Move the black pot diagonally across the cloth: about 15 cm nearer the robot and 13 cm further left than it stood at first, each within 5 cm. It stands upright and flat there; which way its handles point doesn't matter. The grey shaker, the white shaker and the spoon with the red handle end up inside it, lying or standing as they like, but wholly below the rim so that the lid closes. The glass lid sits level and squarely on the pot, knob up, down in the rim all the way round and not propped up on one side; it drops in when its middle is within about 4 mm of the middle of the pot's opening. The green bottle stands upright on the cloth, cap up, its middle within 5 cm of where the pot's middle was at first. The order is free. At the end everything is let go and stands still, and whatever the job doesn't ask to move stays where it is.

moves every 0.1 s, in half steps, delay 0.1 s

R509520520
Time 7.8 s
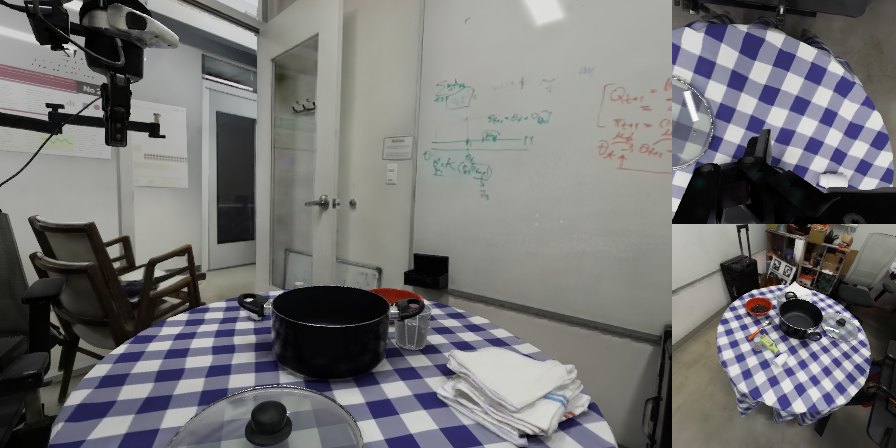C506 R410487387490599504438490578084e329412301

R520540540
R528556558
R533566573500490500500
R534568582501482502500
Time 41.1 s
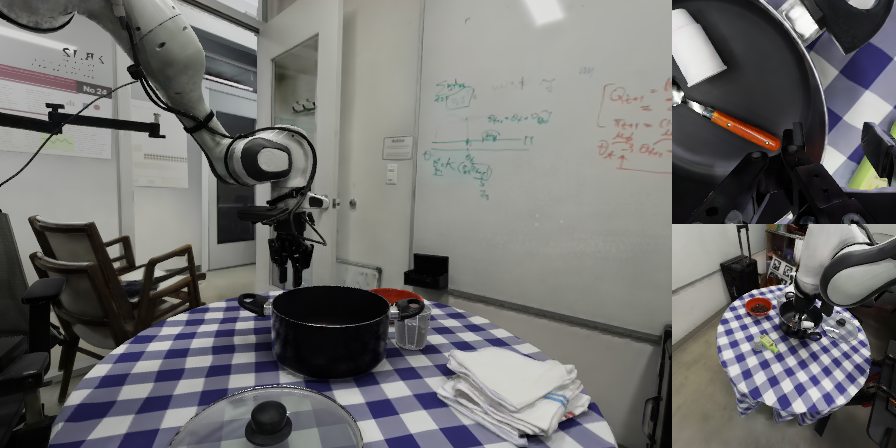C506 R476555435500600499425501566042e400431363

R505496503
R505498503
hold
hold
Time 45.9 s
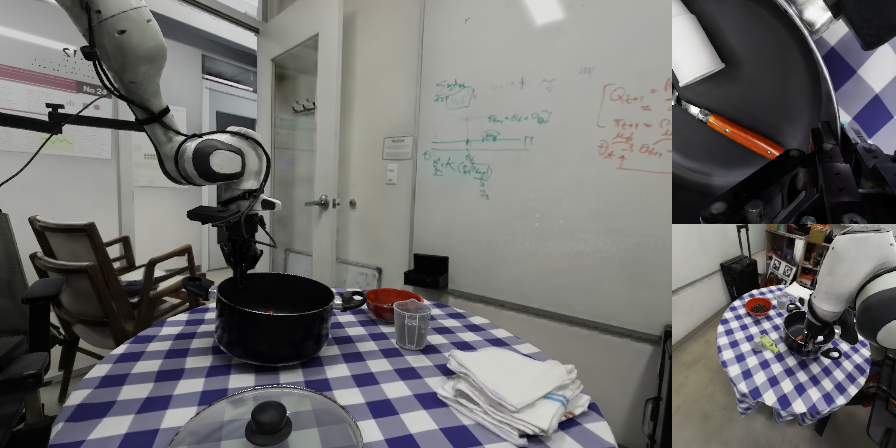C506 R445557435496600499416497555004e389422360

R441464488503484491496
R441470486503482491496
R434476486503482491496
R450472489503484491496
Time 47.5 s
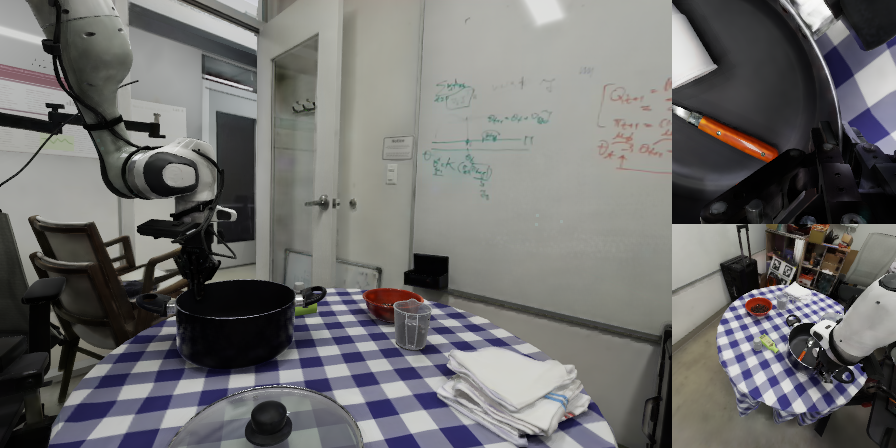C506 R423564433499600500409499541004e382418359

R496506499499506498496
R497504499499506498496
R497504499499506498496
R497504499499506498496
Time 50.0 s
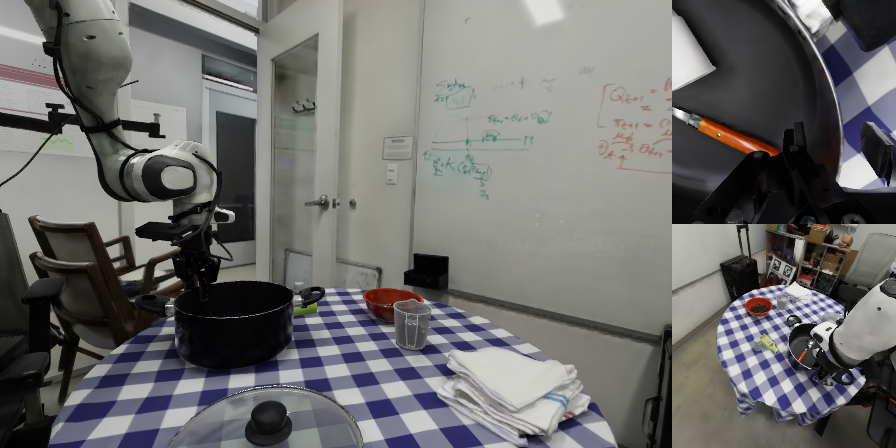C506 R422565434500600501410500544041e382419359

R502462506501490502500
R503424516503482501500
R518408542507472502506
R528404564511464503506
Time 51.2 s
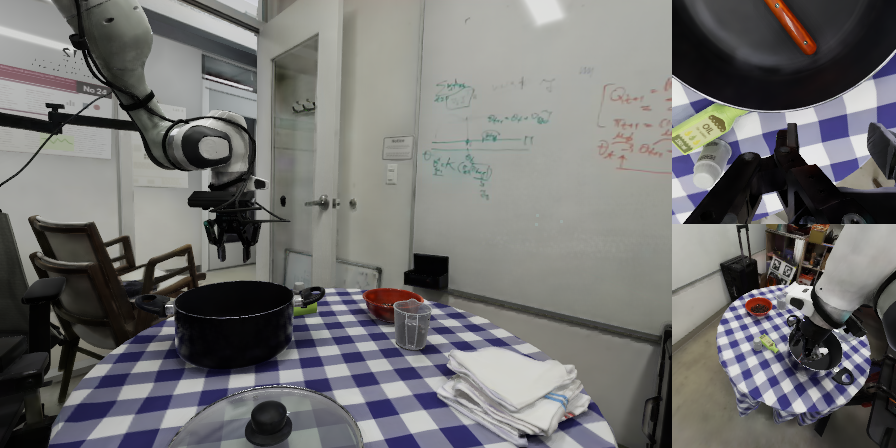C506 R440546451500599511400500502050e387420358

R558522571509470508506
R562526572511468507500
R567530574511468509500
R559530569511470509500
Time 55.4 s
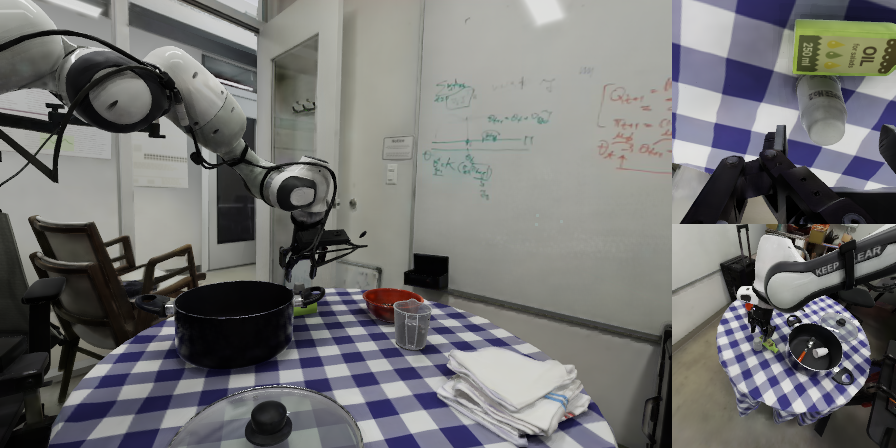C506 R476566479487597522414500449064e415466375

R497564516
R503558522
R508538523
R512524523505502496500
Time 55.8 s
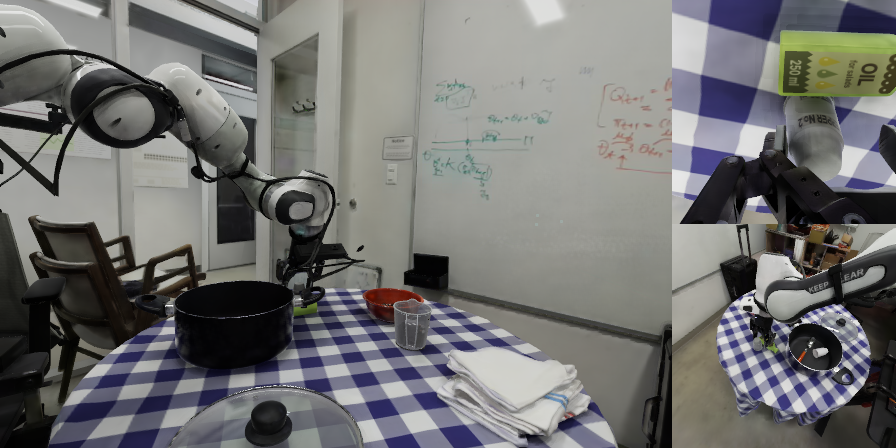C506 R474575478484597520414497448064e416470376

R513512521505502496500
R513506519504502494500
R510504518504500494500
R508504518
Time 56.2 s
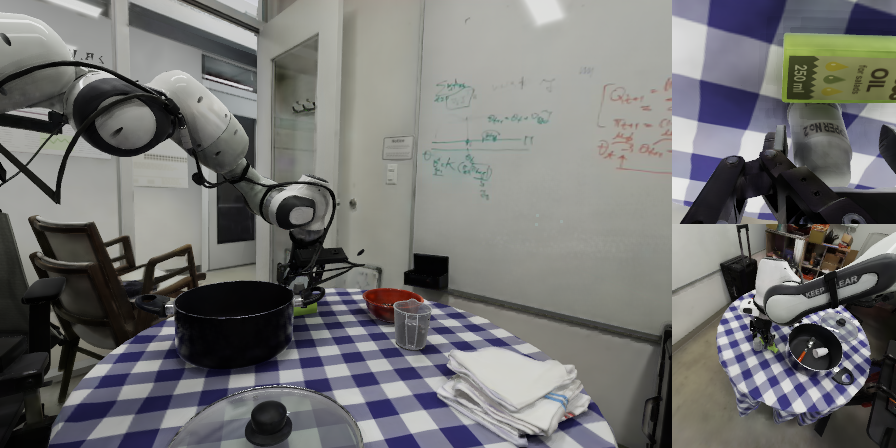C506 R475577479485597520414497449064e416473376

R508504518503500497460
R508504516503500497460
R507504515503500497460
R505504509501500497460
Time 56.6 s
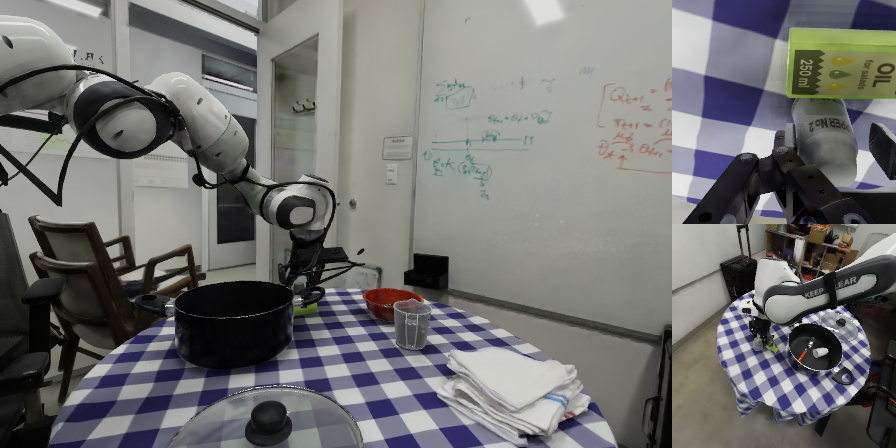C506 R475577480485597521414498449047e416473377

R506504504501500497460
R504504501501500497460
R504504499499500498460
R501504497499500498460
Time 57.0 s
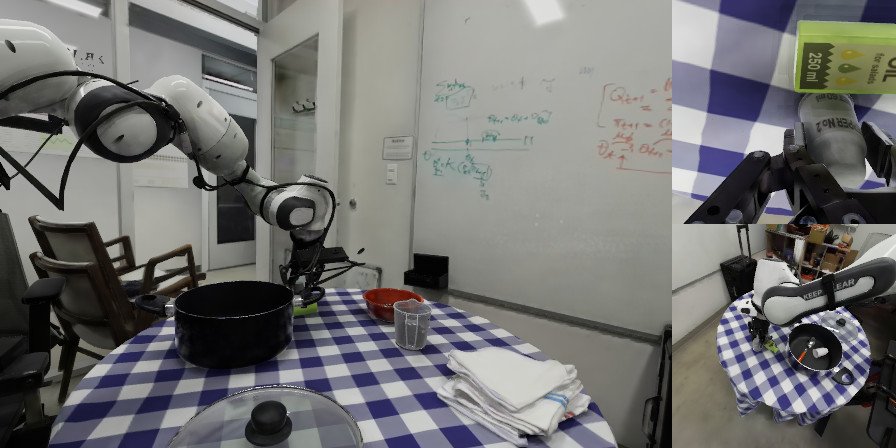C506 R476577482486596522414499449040e415474377

R501504496
R501504496
R501504496
R501504496
R491472492498510501490
R484440489496518501490
R473416477492532503490
R461398465489542504490
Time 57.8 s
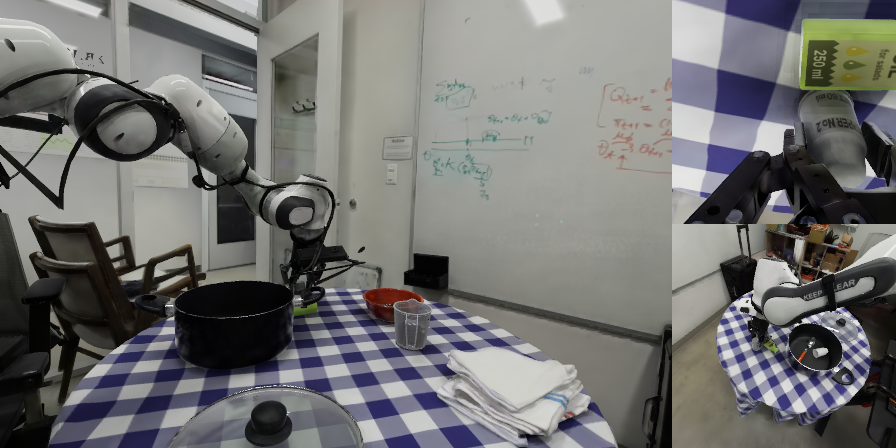C506 R476576483488597523412501453040e415473377

R453392448487550506490
R446396434487554506490
R444406420486556509490
R442414410486556509490
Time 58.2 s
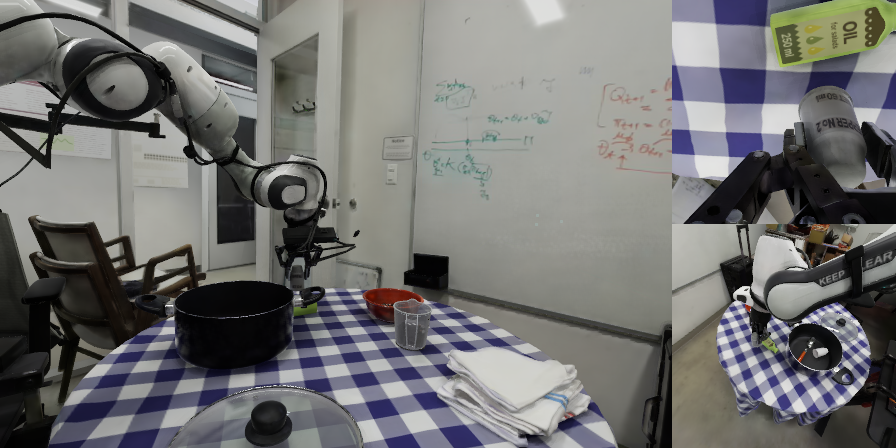C506 R474563481493597522404499474040e411459376

R442420401486556509490
R440424398488556508490
R439432394488558508490
R438436390488558508490
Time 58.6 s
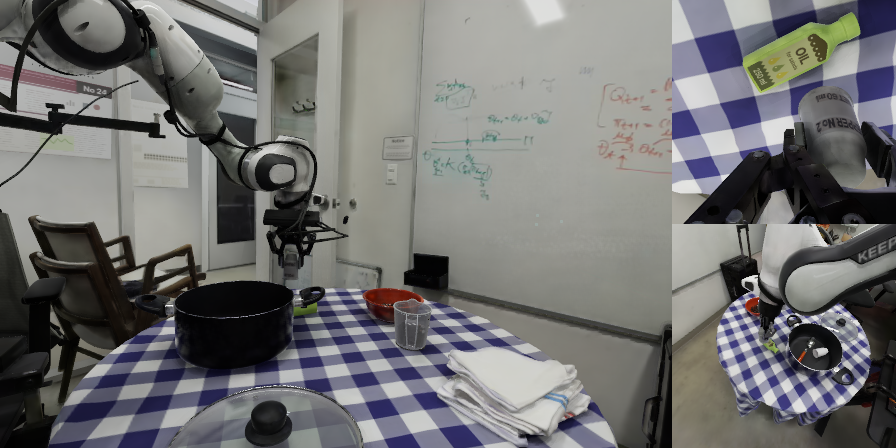C506 R471553472497598518400497500040e406445372

R438444386487558506490
R438450384487556506490
R439460381490556508490
R441466381490556508490
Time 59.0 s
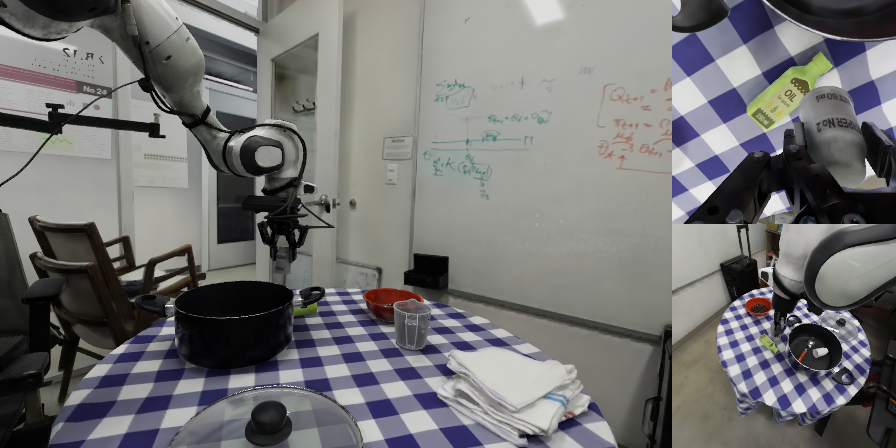C506 R467547461500599513404496527040e399434367

R447482379490558508490
R451496379490558508490
R459518389492556507490
R466534398492556507490
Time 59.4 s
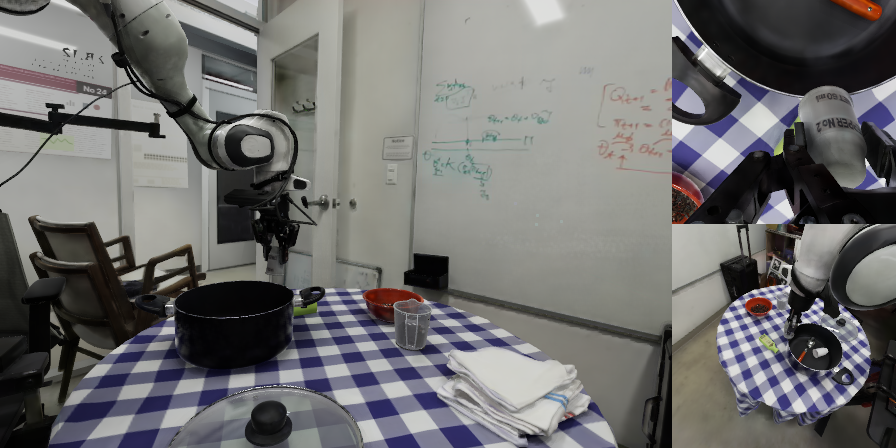C506 R465546447501600508415497552040e394426362

R472550410492556507490
R476560424489556506490
R478568436489556506490
R482576447489556506490
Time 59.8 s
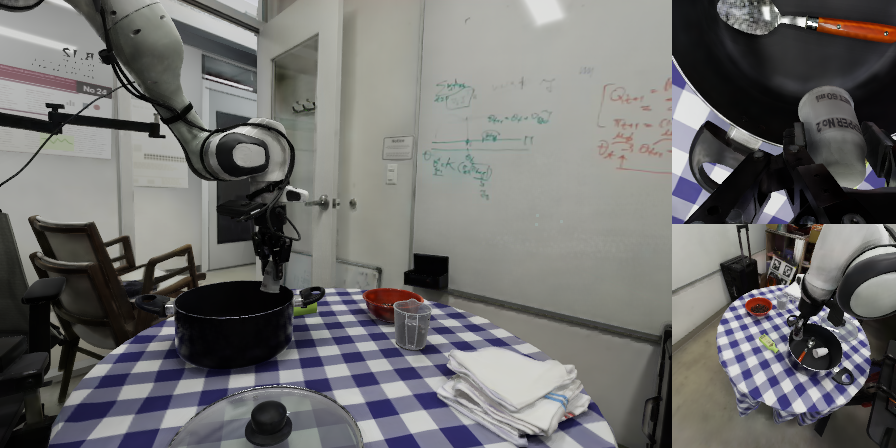C506 R465553436502600504432498573040e393425362

R482560464493540504490
R482558472496526506490
R480554477497514505490
R480550479499510504490
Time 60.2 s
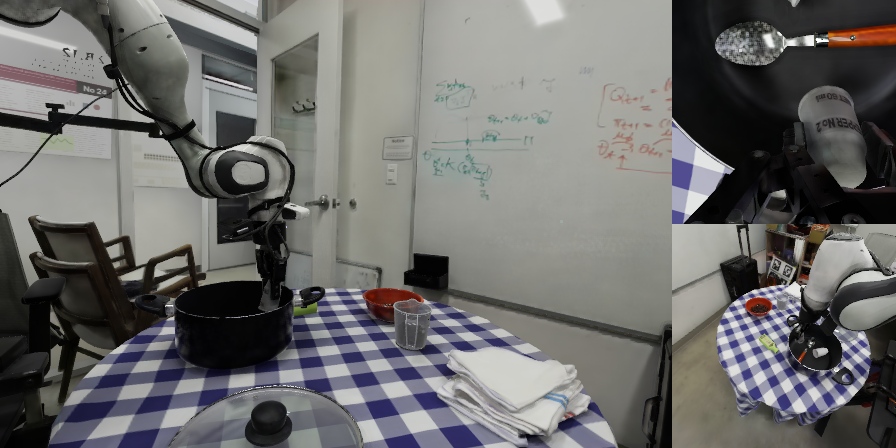C506 R466563432502600500445501584040e395429365

R481546481499508504490
R479540482499508504490
R480534484500508506490
R478528484500506506490
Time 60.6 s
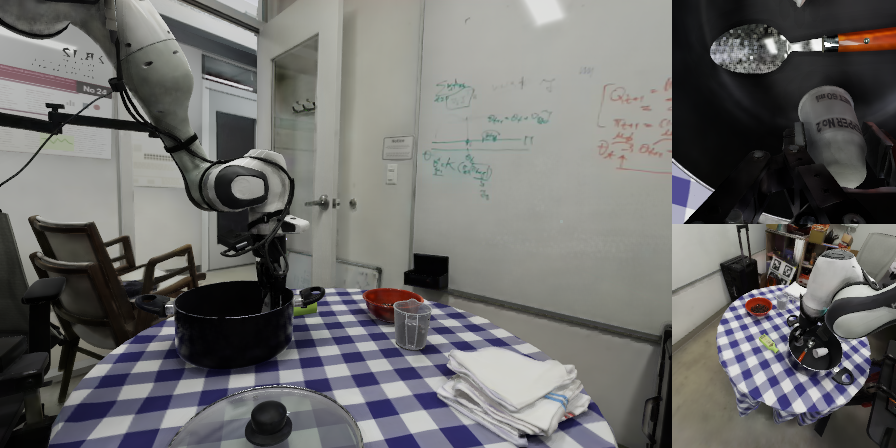C506 R466569431502600500446501584040e397432367

R478518486500506506490
R481516487500506506490
R481516487500506506490
R482518489500506506490
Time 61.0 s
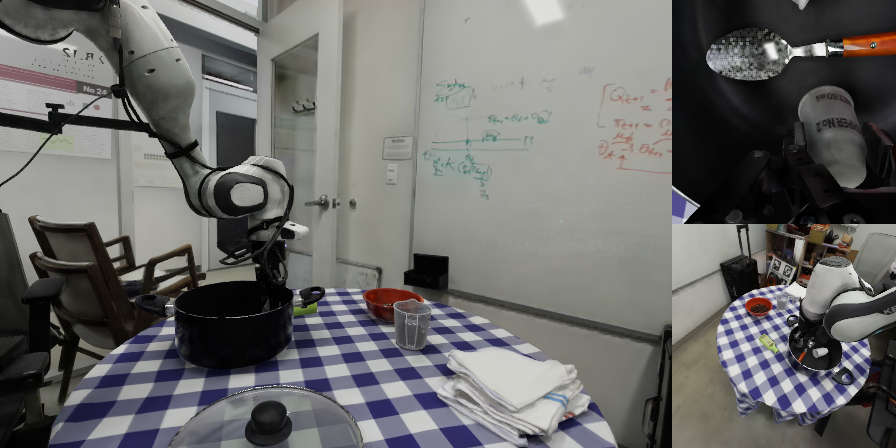C506 R466572431502600500447502585040e398433368

R482518489500506506490
R482514489500506506490
R482508491500506506490
R483504493502506506490
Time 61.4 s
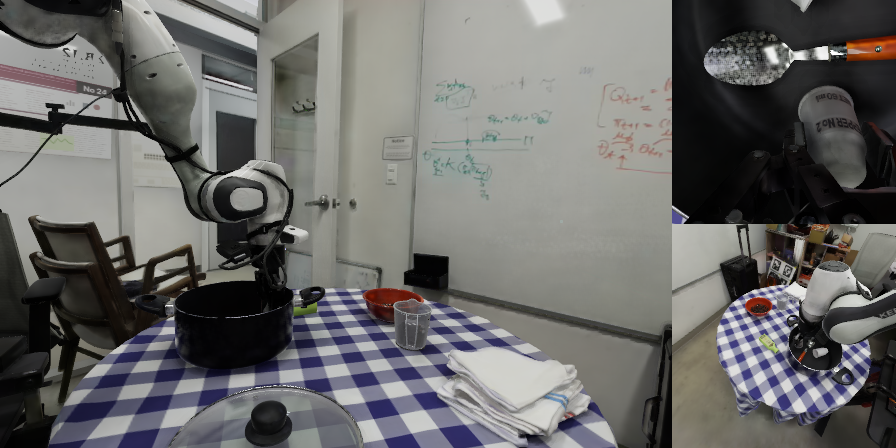C506 R466574430502600499447502585040e398434369

R483500493502506506490
R485500492502504506490
R485500492
R485500492
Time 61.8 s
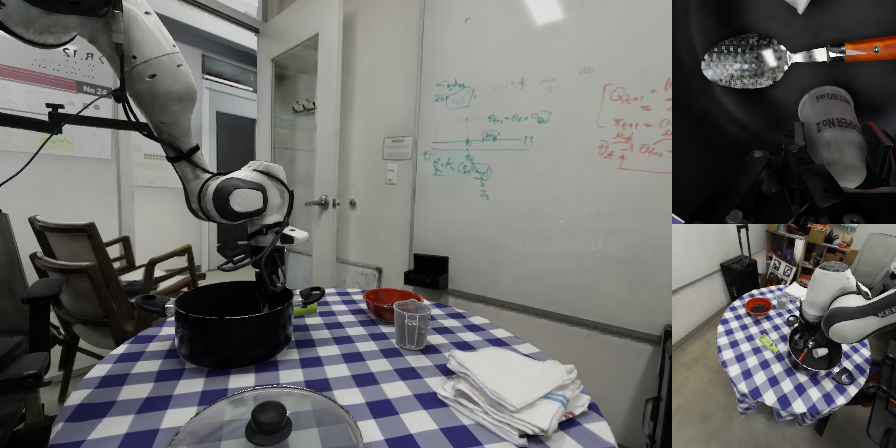C506 R465575430501600500449500586040e398434369

R485498494
R488496496
R488496496
R490496495
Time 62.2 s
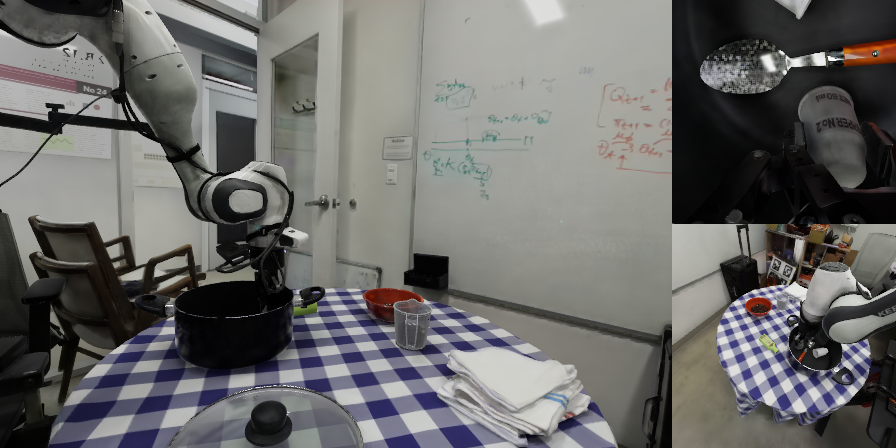C506 R465575430500600501449500586040e399434368

R492496496
R497496497
R501496497
R504496499
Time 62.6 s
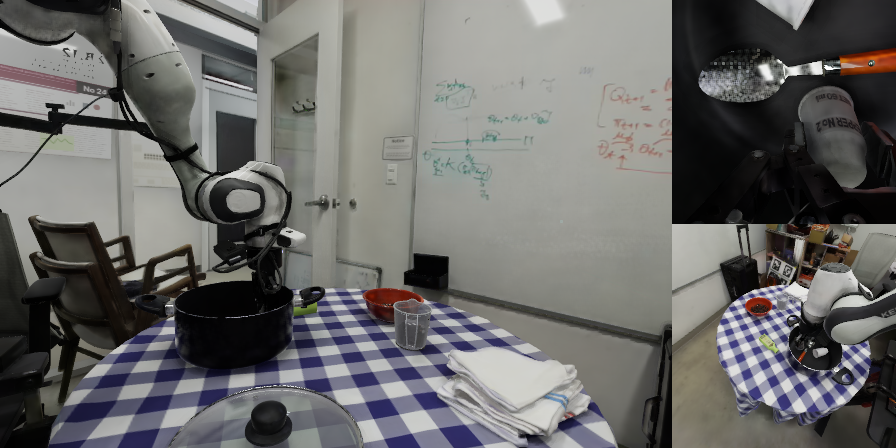C506 R463575429499600500449499586040e399434368

R504496501
R504496501
R504498501
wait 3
R502500499497500499516
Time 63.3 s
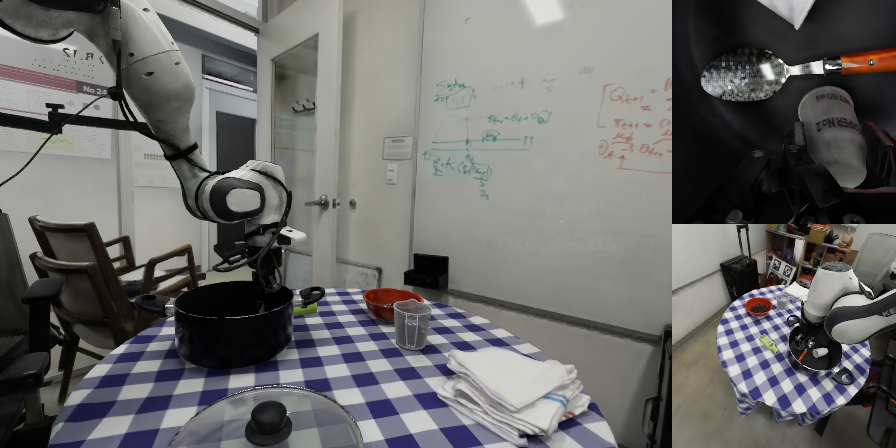C506 R463575429499600500449499586040e398433368

R503500501497500499516
R503500501497500499516
R503500501499500498511
hold
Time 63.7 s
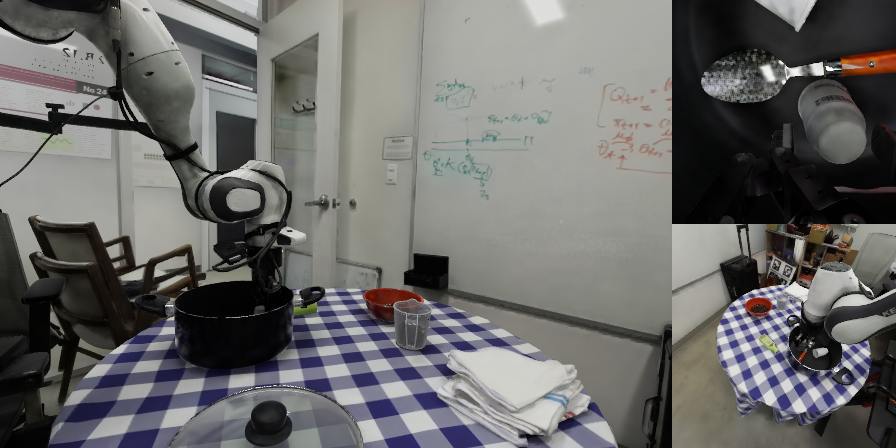C506 R463575429499600500449499586056e398433368

hold
hold
hold
hold
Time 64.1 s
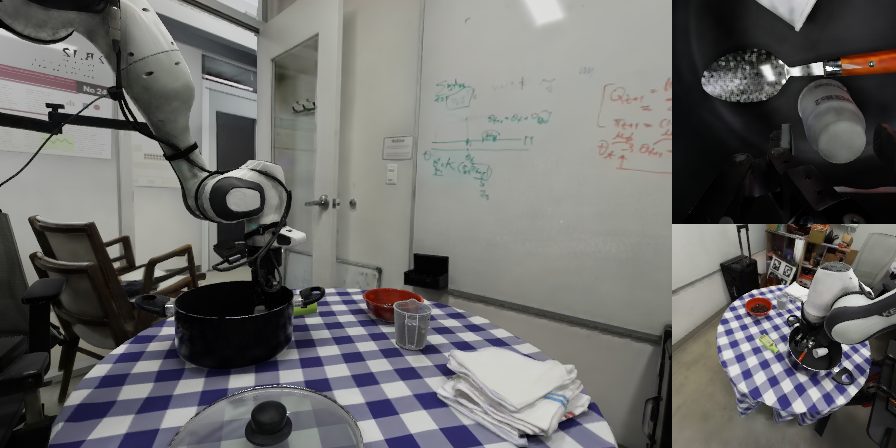C506 R463575429499600500449500586057e398433368

hold
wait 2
R503454503
R503408508503502495500
R503372527504504492500
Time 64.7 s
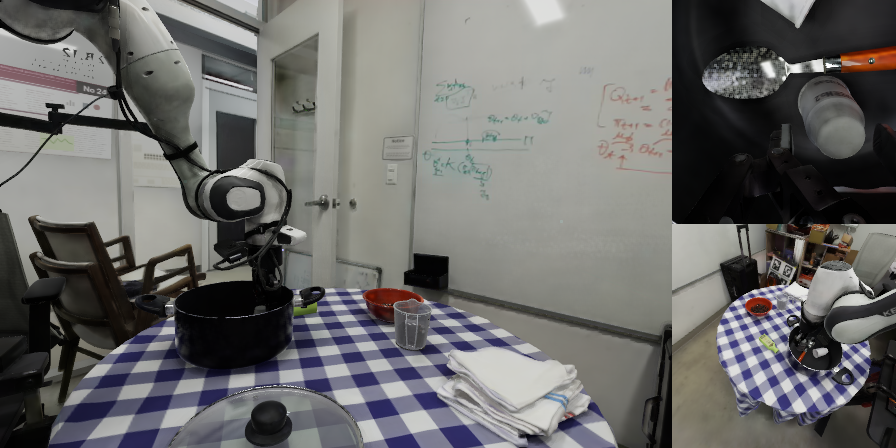C506 R464573430500600500449500586057e397432367

R499352542504504492500
R501384559504506492500
R507424571502506493500
R516464579500506494500
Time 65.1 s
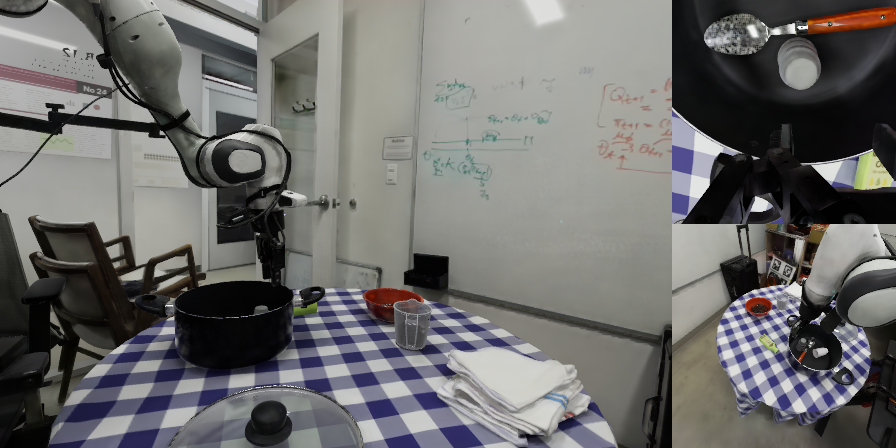C506 R465553437505600504450499586057e392426364

R517494558
R525520561499504496500
R534540569499504496500
R540550581500504494500
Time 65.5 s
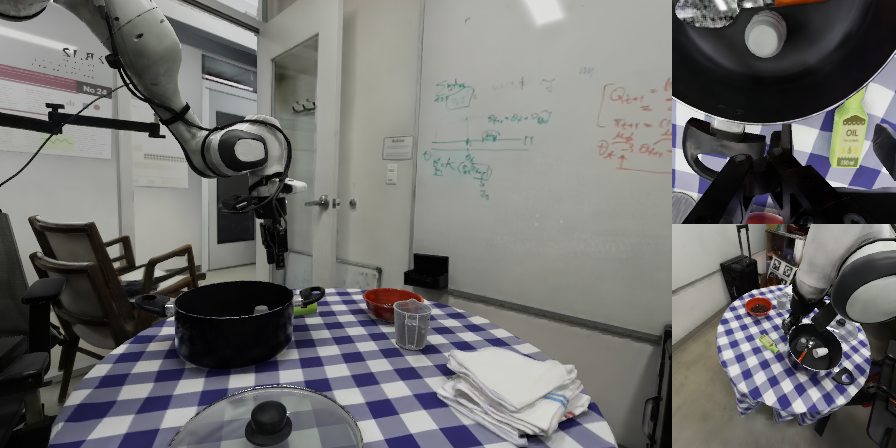C506 R466548447508600506451499587057e391427366

R535544566
R530560564499504496505
R527572561500504494505
R524580559500506494500
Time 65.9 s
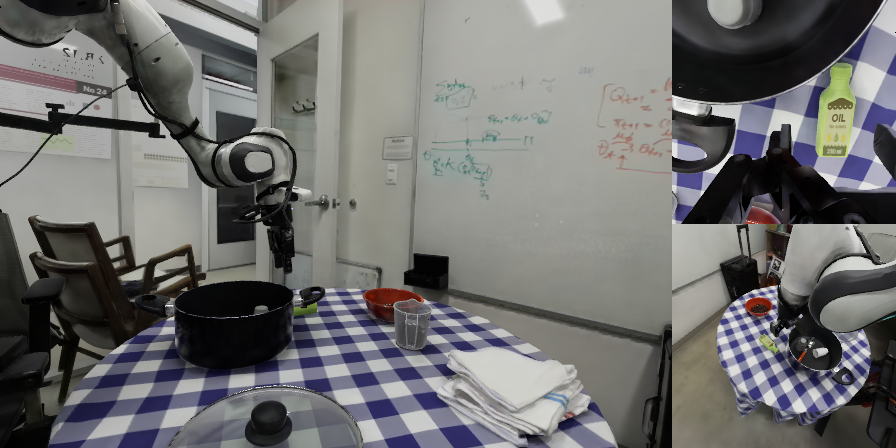C506 R469554456510599506451499587060e394434372

R522572552502504493500
R522570541502504493500
R523566530503504495500
R522560522503504495500
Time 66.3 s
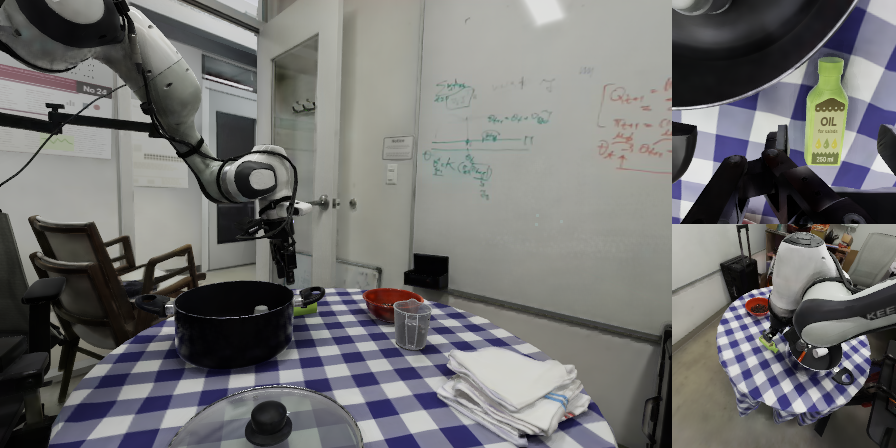C506 R470563462512599506452500588062e396442378

R522554520504504494500
R518548517504504494500
R516540516503502495500
R515536514
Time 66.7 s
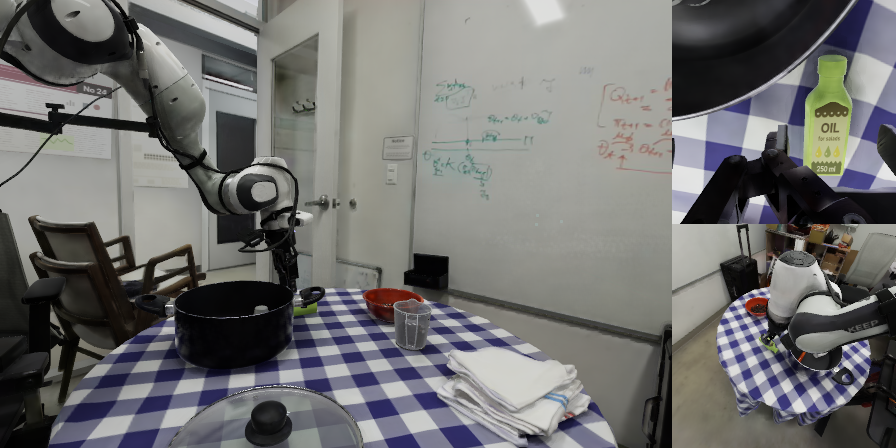C506 R471569463513599507453500588062e397446380

R513534515
R515534514
R515534512503504497500
R515530512503504497500
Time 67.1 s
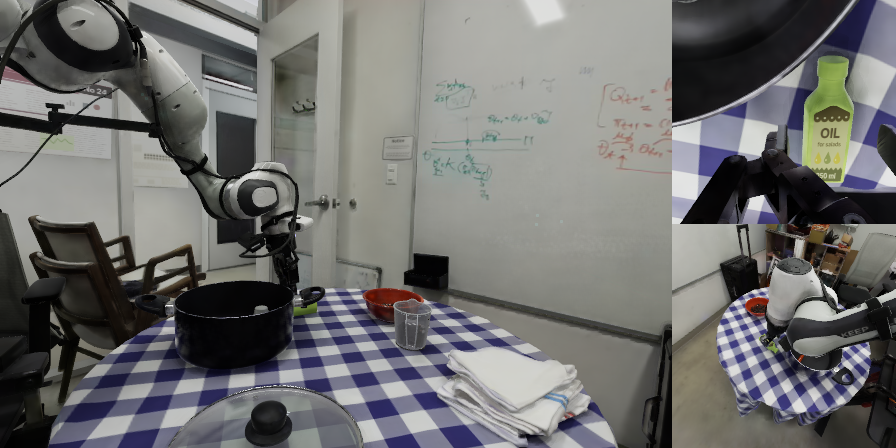C506 R472572464513599507453501588062e397448381

R512524511503504497500
R511520509
R511516509
R511514507
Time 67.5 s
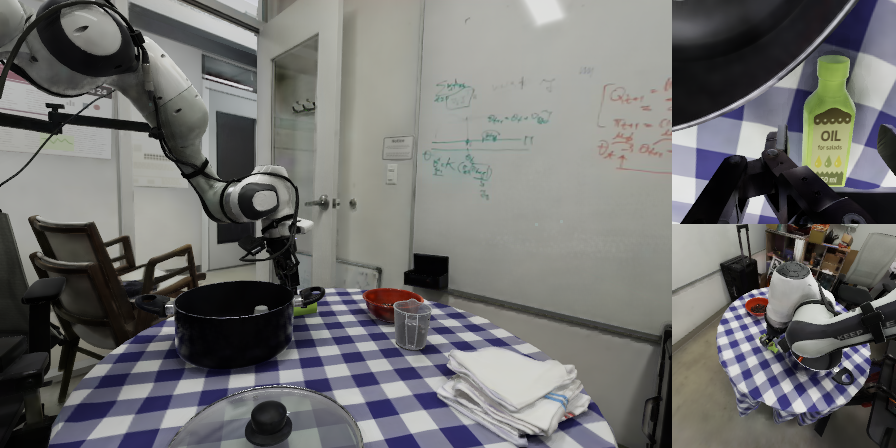C506 R472573464514599507453500588062e398450382

R511514507
R508514506
R506512504
R503506503
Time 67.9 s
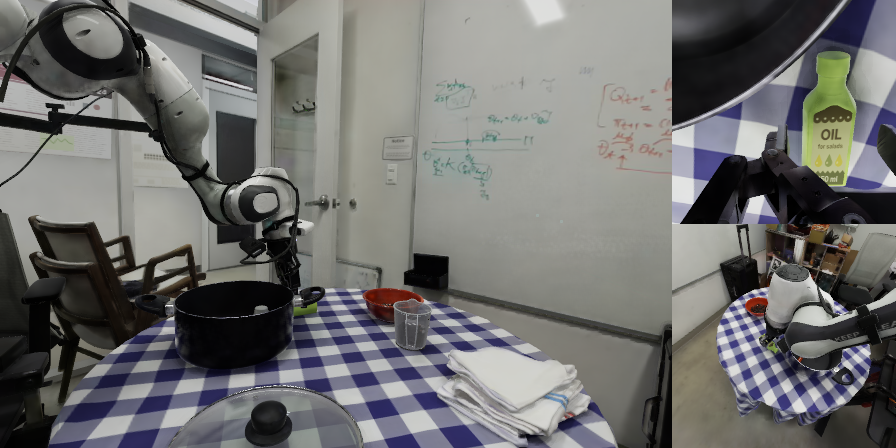C506 R473574465515599507454500589062e398451382

hold
hold
R499496498
hold
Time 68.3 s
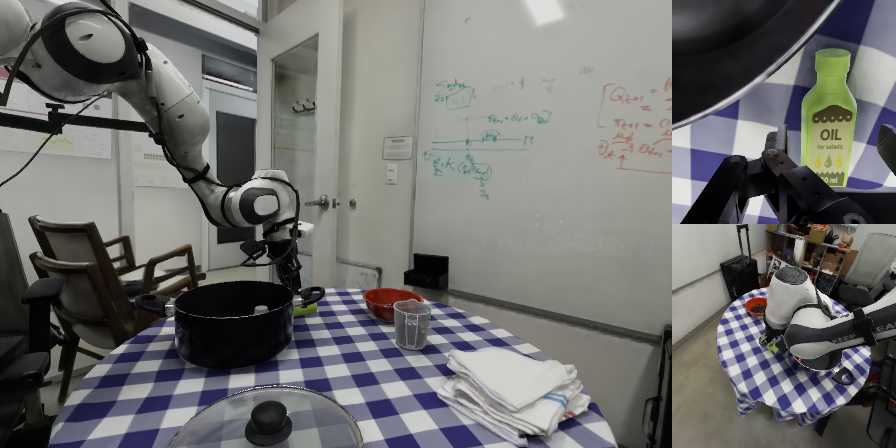C506 R473575466515599508454500589062e398452383

R499498496
R499498496
R499498496
R499498496
R499498496
hold
R497498497
R497498499
R496498499
R498518501500496500500
R499538503
R501546504
R502550506
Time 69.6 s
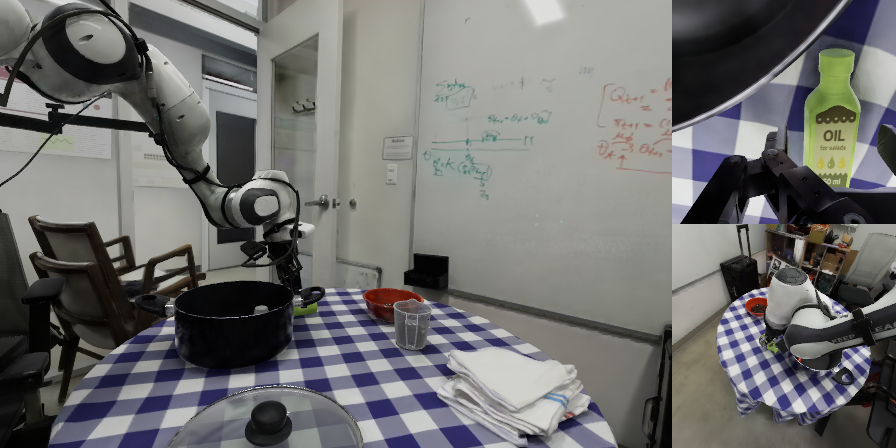C506 R474577465515599507454501589062e399452383

R505540509
R506528513
R508518516
R508512516
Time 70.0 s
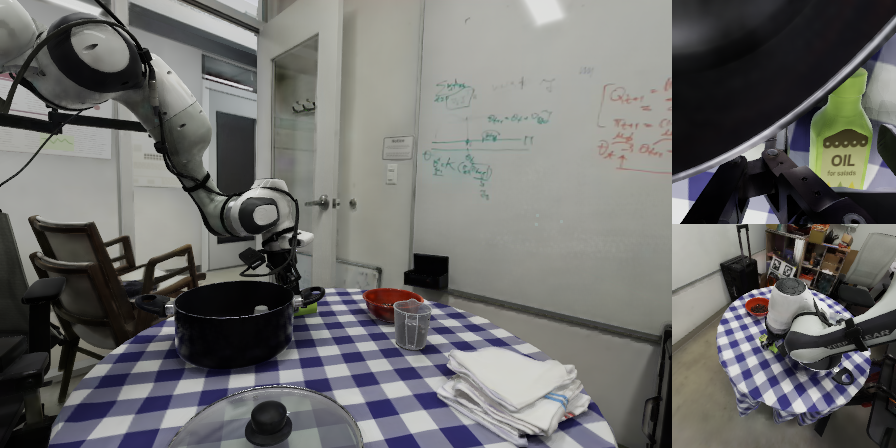C506 R473581464515599506454501589062e399455384

R508510516
R507510515
R507510515502496499460
R506510513502496499460
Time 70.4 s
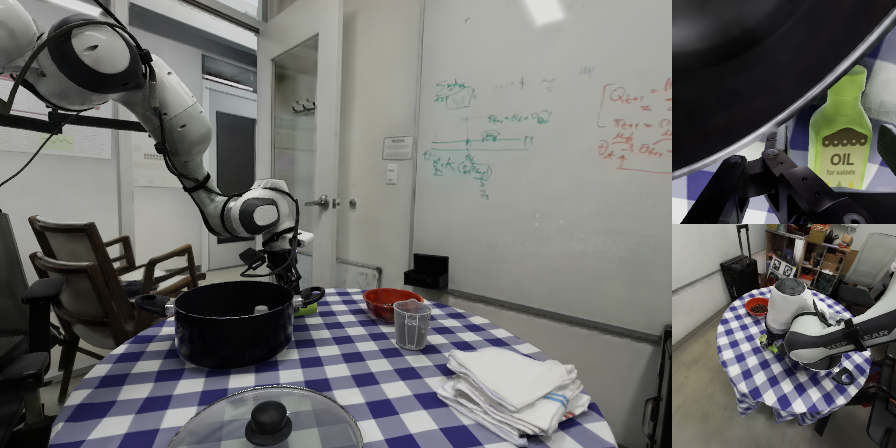C506 R473581464515599507454501589061e399455384

R506510513502496499460
R503508509502496499460
R502506506502496499460
R501506502501498502461
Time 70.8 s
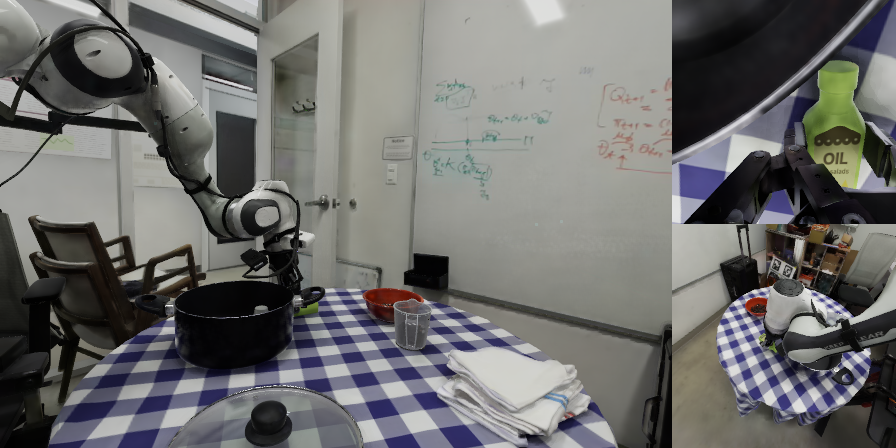C506 R474582466515599508453501588040e400456384

R498506501501498502461
R497506499500500500461
R497506499
R497506497
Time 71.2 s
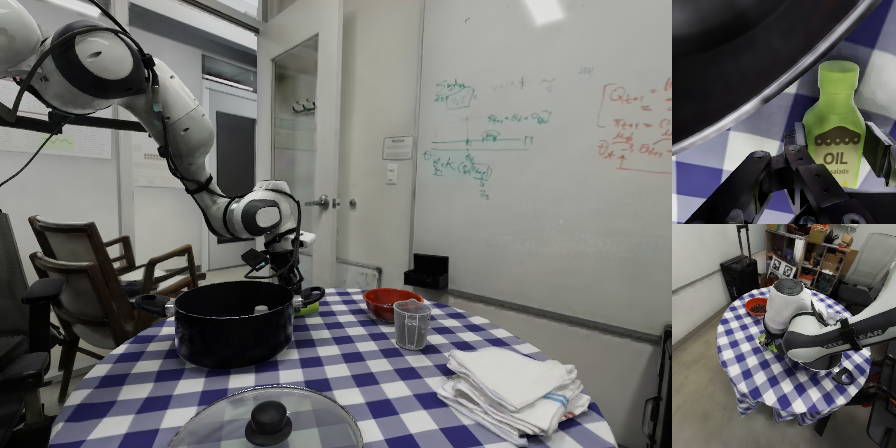C506 R474582466515599508452500588039e401456383

R497506497
R497506497
R500472494503508509490
R501438489504514520490
R506414481508524531490
R511390471510528541490
R516376465511530547490
R514374461512530549490
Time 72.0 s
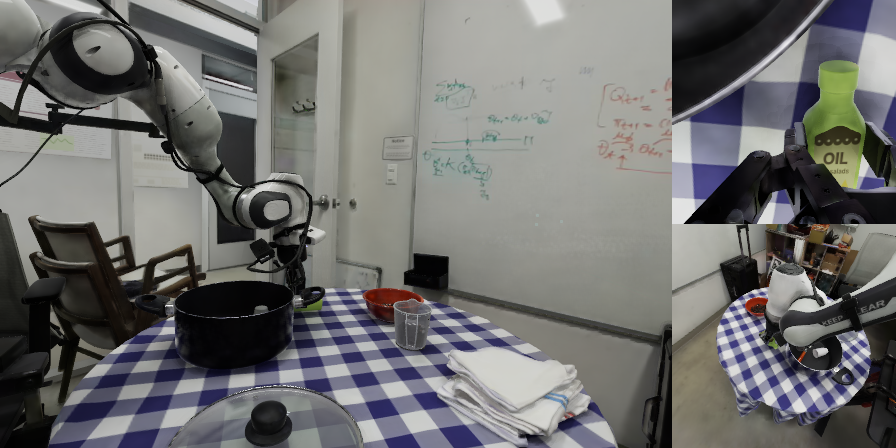C506 R477576464504599511463491592039e405455379

R514380459514530548490
R511388463514530548490
R509394463514530548490
R509396465512530549490
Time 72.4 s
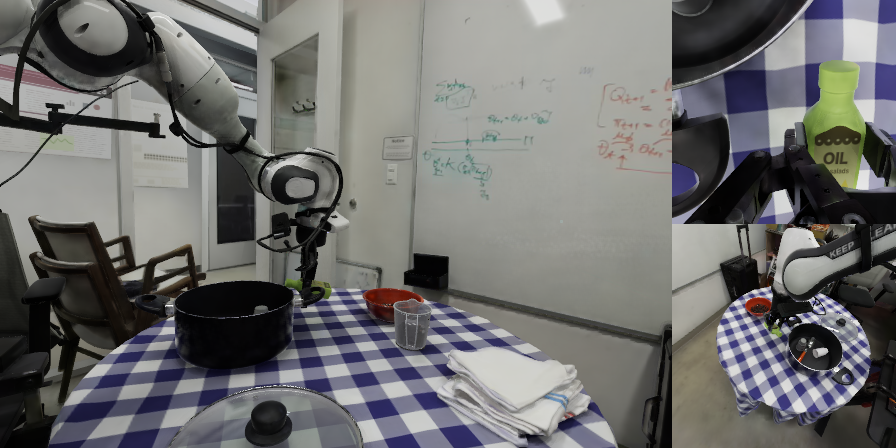C506 R483562458485597519482478596039e412451371

R511396465512530549490
R514396466513532551490
R518402465513534551490
R521408463513534551490
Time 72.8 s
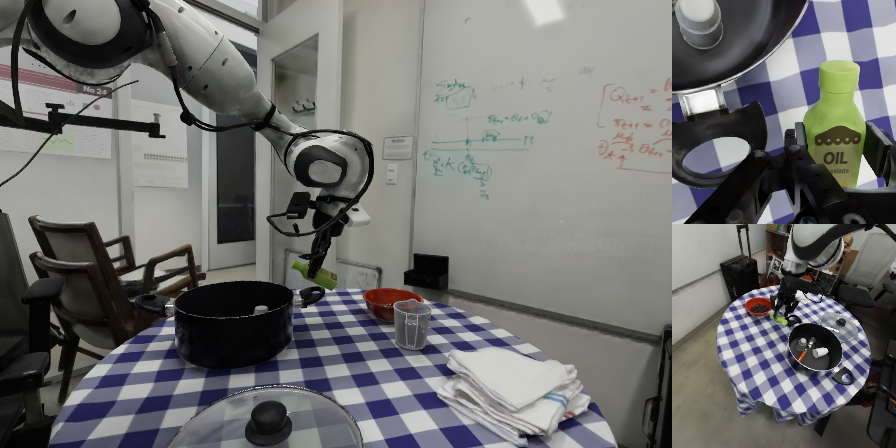C506 R487550451467590530502469595039e418451363

R526420458512534549490
R527428455512534549490
R527440449513534551490
R526448445513534551490
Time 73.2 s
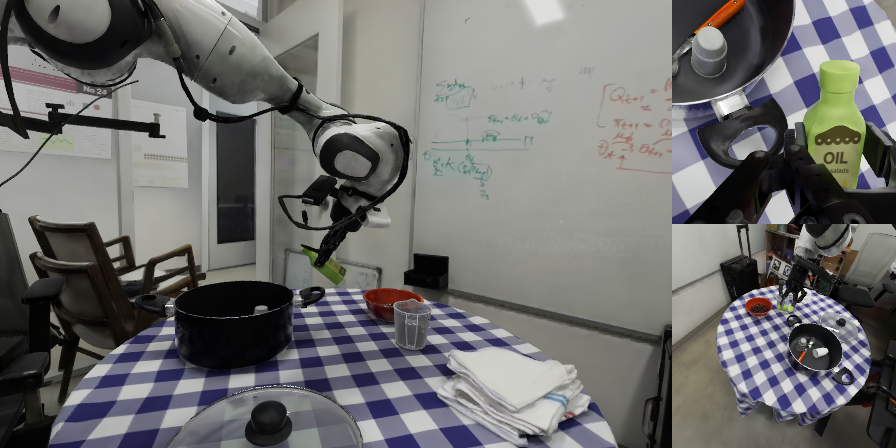C506 R493542442455578542525466591039e424454355

R525466441513534551490
R525478441513534551490
R519492443513532552490
R517500444513532552490
